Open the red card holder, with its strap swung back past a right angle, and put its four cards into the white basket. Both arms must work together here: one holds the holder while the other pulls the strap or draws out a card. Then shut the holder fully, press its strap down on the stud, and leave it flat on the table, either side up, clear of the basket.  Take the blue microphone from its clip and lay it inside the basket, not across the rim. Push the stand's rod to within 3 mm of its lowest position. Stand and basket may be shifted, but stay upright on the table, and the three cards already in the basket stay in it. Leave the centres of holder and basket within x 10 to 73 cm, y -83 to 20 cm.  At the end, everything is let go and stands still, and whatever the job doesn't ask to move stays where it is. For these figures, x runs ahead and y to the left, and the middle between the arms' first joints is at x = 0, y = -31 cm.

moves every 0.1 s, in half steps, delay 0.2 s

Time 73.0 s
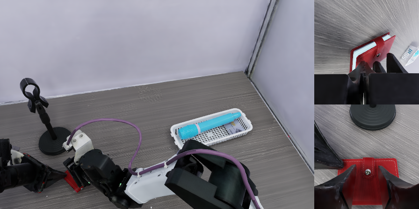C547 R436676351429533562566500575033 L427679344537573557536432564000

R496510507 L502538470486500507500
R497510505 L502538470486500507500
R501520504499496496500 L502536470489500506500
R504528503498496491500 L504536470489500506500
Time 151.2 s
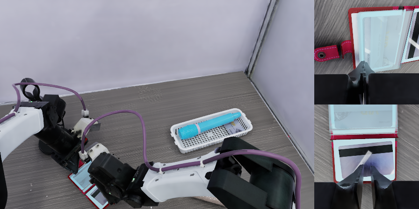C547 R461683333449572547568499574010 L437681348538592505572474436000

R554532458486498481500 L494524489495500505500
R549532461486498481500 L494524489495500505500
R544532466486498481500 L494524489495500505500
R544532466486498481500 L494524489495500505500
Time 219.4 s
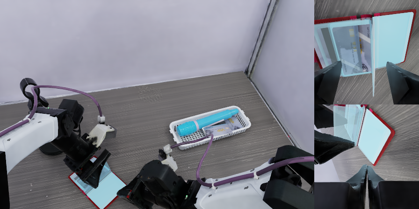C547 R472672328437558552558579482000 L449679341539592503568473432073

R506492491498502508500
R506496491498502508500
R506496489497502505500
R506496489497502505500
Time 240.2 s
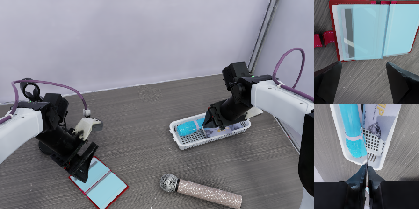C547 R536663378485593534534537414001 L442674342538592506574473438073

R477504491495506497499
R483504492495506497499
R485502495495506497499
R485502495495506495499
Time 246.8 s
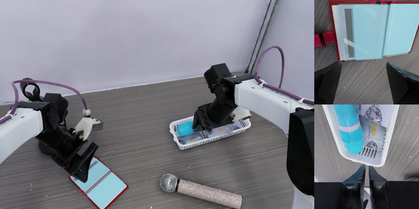C547 R528666376489595530532532411005 L442674342538592506574473438073

R585466526571498523500
R575442552587496524500
R568442555591492523500
R563450550586490520495
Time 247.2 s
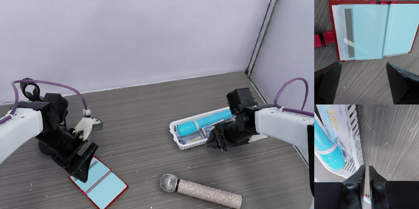C547 R541674370485590541525544414005 L442674342538592506574473438073

R559450549582488519495
R545450550571488513500
R533452548562488509500
R519468539547488502500
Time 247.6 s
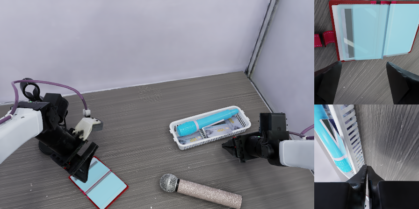C547 R554676371478573565516568429000 L442674342538592506574473438073

R513488527533488499500
R510488520523490497500
R504480519519492496500
R503474517517494495500
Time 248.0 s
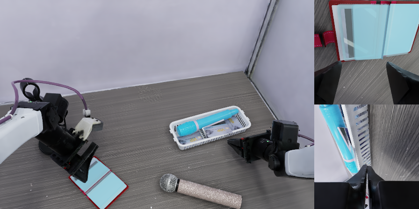C547 R557676374474561575515579441000 L442674342538592506574473438073

R501476515515494497500
R501478513513496497500
R502482511511496496500
R502484509511496496500
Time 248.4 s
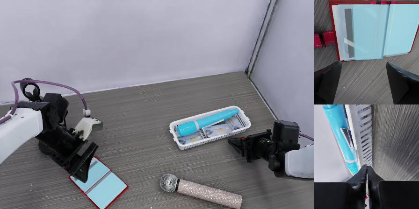C547 R557676375473558577515581444000 L442674342538592506574473438073

R503488507507498497500
R503490505
R502494502
R500496502
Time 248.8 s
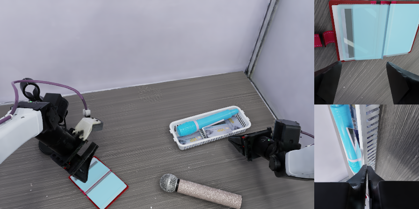C547 R558674376472556578517583447000 L442674342538592506574473438073

R500496502
R500496502
R500496502
R500496502
R500496502
R500496502
R502496502
R502496502
R500496502
R500496502
R500496502
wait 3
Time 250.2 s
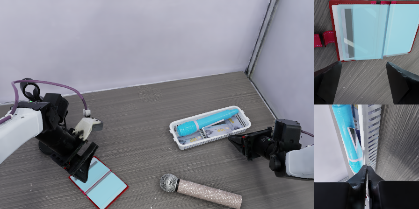C547 R558674376472555579518583448000 L442674342538592506574473438073

hold
R498500508
R497500516
R497500522
R497500526
R493510523
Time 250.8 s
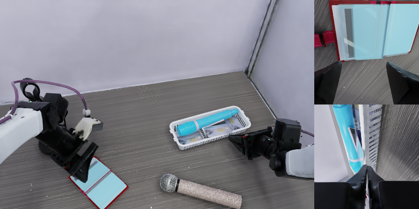C547 R558673377472555579518584448000 L442674342538592506574473438073

R492520519
R493526515494500501500
R493526515494500501500
R492522517
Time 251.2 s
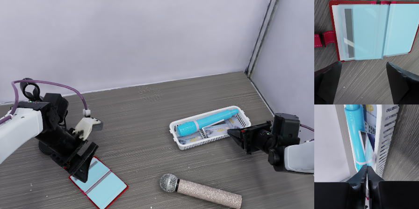C547 R557671380472553580518585450000 L442674342538592506574473438073

R492520519
R492520519
R494520517
R496520511
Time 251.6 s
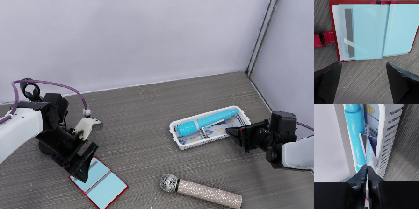C547 R556672382471553580518585450000 L442674342538592506574473438073

R496520507
R497522504
R497522504
R498522502
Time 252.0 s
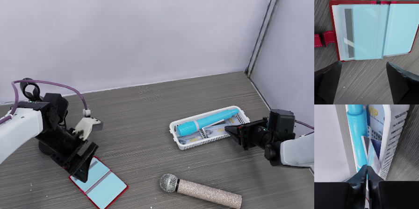C547 R556672384472553580518585450000 L442674342538592506574474438073

R497520504
R498518502
R500510502
hold
hold
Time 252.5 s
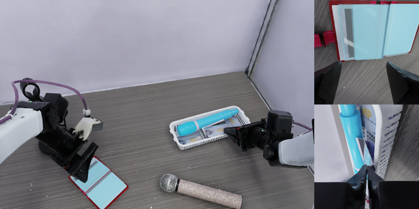C547 R555674384472555578518583448000 L442674342538592506574474438073

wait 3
R503488495
R508478489
R513480478
R514478470
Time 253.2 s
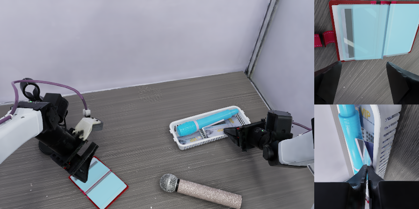C547 R555674384472555578518583447000 L442674342538592506574474438073

R519482469
R516496462
R511510457
R505514456496496499500
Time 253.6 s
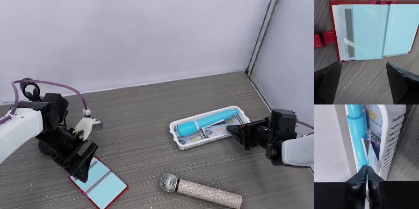C547 R558671384473554580517584449000 L442674342538592506574474438073

R503514464
R502512472
R500508480502494498500
R500504482502494498500
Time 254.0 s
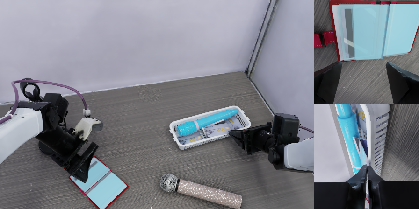C547 R559674381474556579516583446000 L442674342538592506574474438073

R500506482
R500508480
R500508480
R500508480
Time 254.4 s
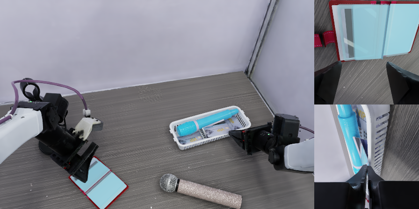C547 R559673381473555579516583447000 L442674342538592506574474438073

R499506484
R498500489
R498494498
R500492500
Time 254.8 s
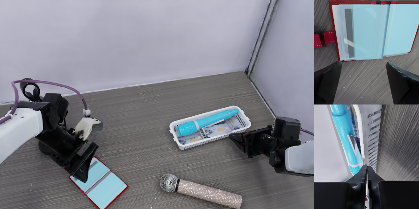C547 R559675378472556578517583446000 L442674342538592506574474438073

R500492500
R500494500
R500494502
hold
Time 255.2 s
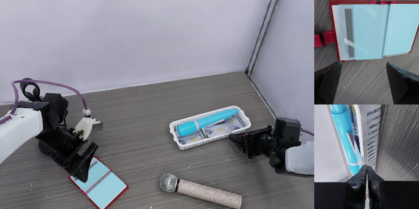C547 R559675378472556578518583447000 L442674342538592506574474438073

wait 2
R499500504
R498500508
R498500510
R497500514
R497500516
R498498520
R497498522
R497498526
R495500525
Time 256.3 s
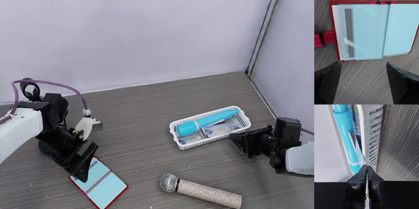C547 R559674378472555578518583448000 L442674342538592506574474438073

R495504525
R495508525
R495512525
R495512523
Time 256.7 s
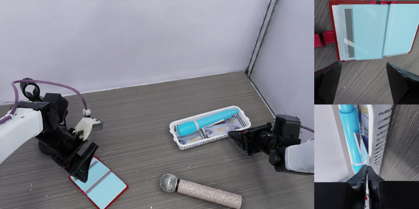C547 R558673380471554579519584449000 L442674342538592506574474438073

R495512523
R497510524
R497510526
R497510522
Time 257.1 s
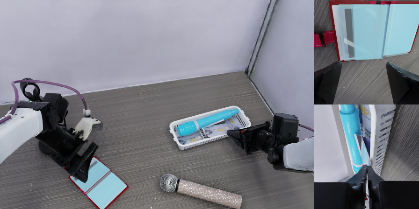C547 R557673381471554579519584449000 L442674342538592506574474438073

R496512518
R497512516
R499512516
R499512514
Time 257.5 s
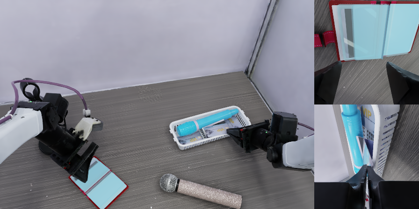C547 R557673382471554579519584450000 L442674342538592506574474438073

R499510514
R500510512
R499508506
R500504502
R500504498
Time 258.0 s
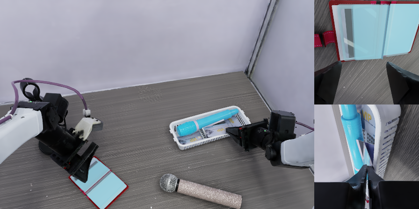C547 R557674384472554579518584449000 L442674342538592506574474438073

R500504498
hold
hold
hold
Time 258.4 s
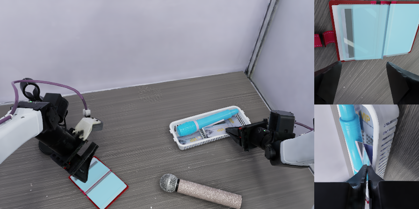C547 R557674384472555579518583448000 L442674342538592506574474438073

R502490492
R505482485
R510482471
R514484460
R515492458
R515506458
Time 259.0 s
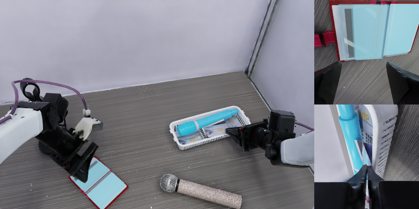C547 R557674384472556578517583447000 L442674342538592506574474438073

R507516467
R501516474
R500508482504496499500
R499506485506496499500
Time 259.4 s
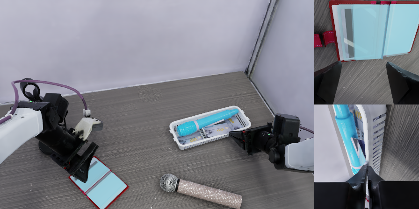C547 R559674380473557578516582446000 L442674342538592506574474438073

R499506487504496499500
R498508491
R495510493
R495508497
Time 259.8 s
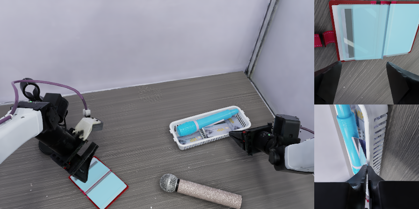C547 R559674380473555579516583447000 L442674342538592506574474438073

R494504501
R495500505
R496496509504496499500
R495494515506496499500
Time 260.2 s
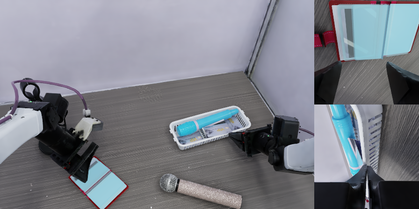C547 R559676380473557578516582446000 L442674342538592506574474438073

R494490517506498499500
R492492517506498499500
R493492515506498499500
R494494517506498499500
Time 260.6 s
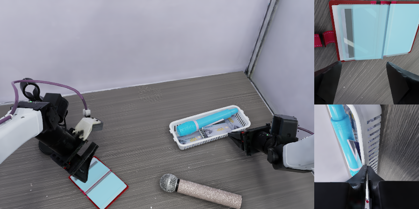C547 R559676381473557578516582445000 L442674342538592506574474438073

R496492518506500499500
R496490520506500499500
R497488516506500499500
R499488514506500499500
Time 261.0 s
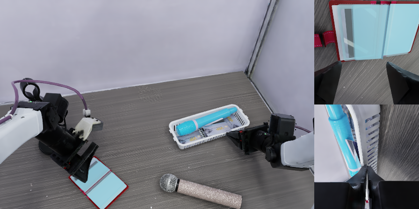C547 R558677383472557577517582445000 L442674342538592506574474438073

R500488510506500499500
R498490508506500499500
R499490506
R499490506
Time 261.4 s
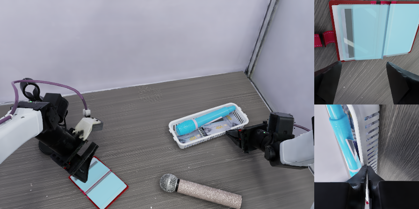C547 R558677384472557577517582446000 L442674342538592506574474438073

R501490506
R501492506
R499492504
R500496502
hold
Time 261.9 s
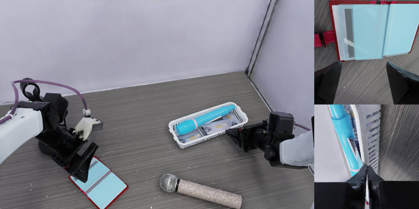C547 R558676384473556579517583447000 L442674342538592506574474438073

hold
R498502498
R499502496
R501504496
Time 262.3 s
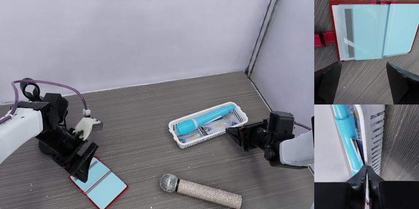C547 R557675385473554579517584448000 L442674342538592506574474438073

R499504496
R499504496
R501502496
R500502498
R500502498
R498502498
R500502498
R500502498
R500502498
R498502498
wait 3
R504488493
R505476487
R504464489496500499514
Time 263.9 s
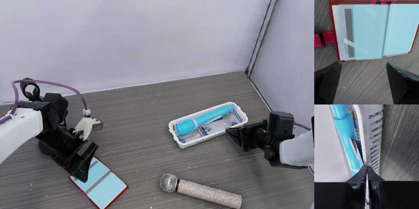C547 R557676385473555579517583448000 L442674342538592506574474438073

R502450492495498497505
R498458500478496489506
R496470507463496482500
R496484509448494475507
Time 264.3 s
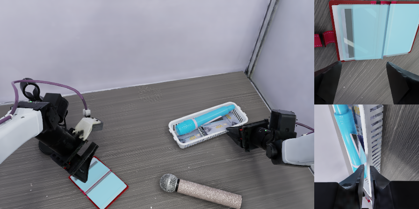C547 R557673383472558577517581444005 L442674342538592506574474438073

R495502495438494473506
R498522481428496471509
R502546470421496469506
R502556460415496468509
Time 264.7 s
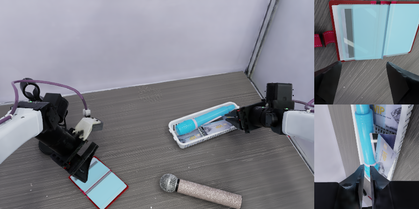C547 R555663390475571566525571434009 L442674342538592506574474438073

R505550456415494466506
R507538455417494466508
R509530455419494467505
R511532447427496470506
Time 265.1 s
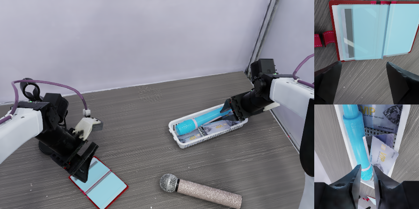C547 R553666393484590540533543416019 L442674342538592506574474438073

R512534443434496474500
R515538436449496481500
R516536444462498486500
R516528454476498489500
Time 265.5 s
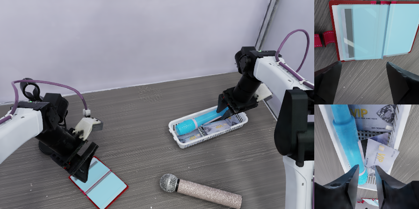C547 R552669394494599514538516409025 L442674342538592506574474438073

R515518468484498490500
R513516476487498493500
R511516478487498493500
R511516478489498494500
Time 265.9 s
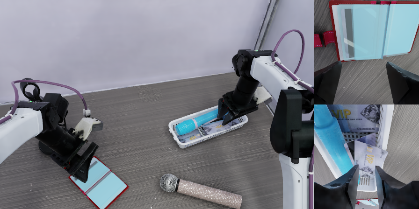C547 R553671390496600506539507408025 L442674342538592506574474438073

R510516480489498494500
R508514483491498494500
R505512485493498496500
R504508489494498499500
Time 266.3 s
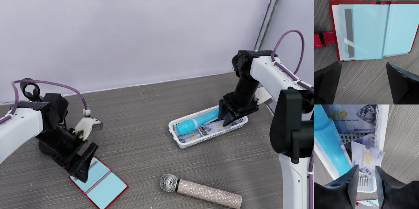C547 R553672389498600504539505408025 L442674342538592506574474438073

R501502494
hold
hold
hold
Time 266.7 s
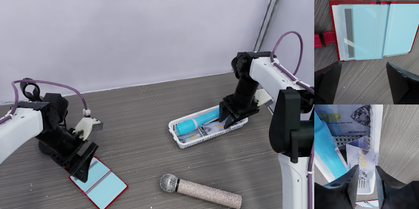C547 R554673388499600502540502408025 L442674342538592506574474438073

hold
R505500503500502500506
R511500506500502500506
R517500508500500500510
R518498510502500500507
R519494514504500501508
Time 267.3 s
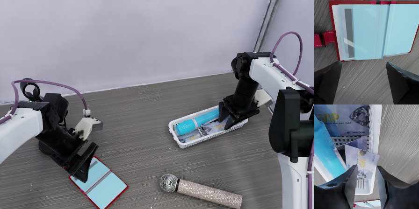C547 R554673387499600500540501408031 L442674342538592506574474438073

R521492519506502501500
R515494517506502501500
R511498517506502501500
R507496516506502501500
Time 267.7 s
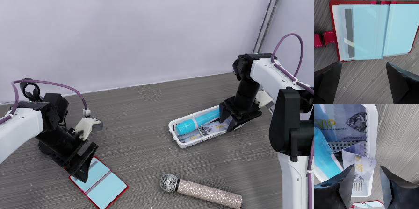C547 R556675387499600499541500409039 L442674342538592506574474438073

R505494513
R505494513506502501494
R505494513506502501494
R505494513506502501495
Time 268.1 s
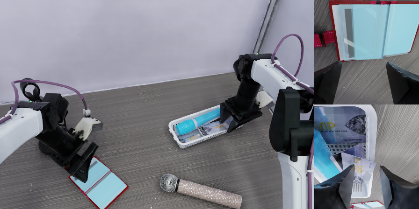C547 R556675387499600499541499409038 L442674342538592506574474438073

R505494513
R505494513
R504494511
R502494509504502501494
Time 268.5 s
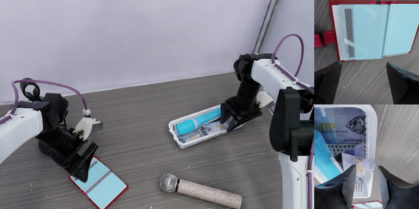C547 R556675387499600499541500409034 L442674342538592506574474438073

R498494508504500501494
R497494504502500500495
R497494504
R497494504
